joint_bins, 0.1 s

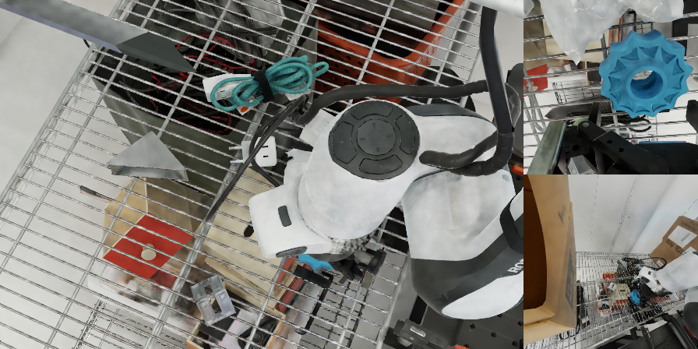R joints -4 33 10 -136 -26 172 -55, 490 98 22, 7 1 -100, -100 6 -7, 89. Camera 446 332 845, 17 -34 -92, -90 -44 0

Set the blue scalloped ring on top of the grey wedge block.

127 129 127 128 128 129 127 254
